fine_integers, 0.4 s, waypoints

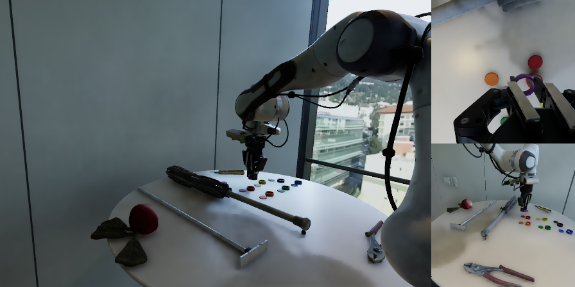R 588 -237 75, 3 0 -100, 96 -29 3, 32. Camera 18 470 347, 74 -66 -16, -66 -75 4
58771,-23663,7547,25115,18576,414,3244

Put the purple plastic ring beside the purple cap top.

69908,-26158,6047,26626,16806,-29,0
